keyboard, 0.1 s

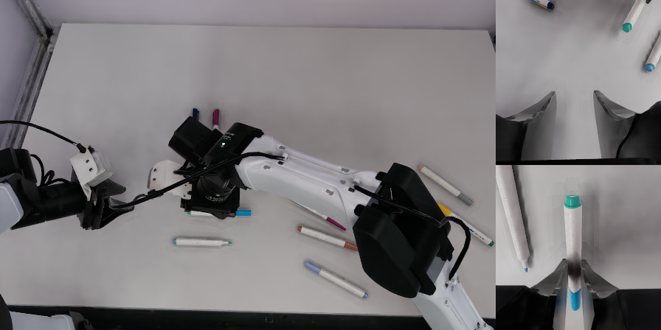R -57 745 287, -33 94 -1, 2 2 100, 11. L -235 715 302, 79 45 43, 49 -2 -87, 33. Camera 780, 0 89 46, 100 0 0

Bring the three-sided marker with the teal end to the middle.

R> f3 x11 L> x1
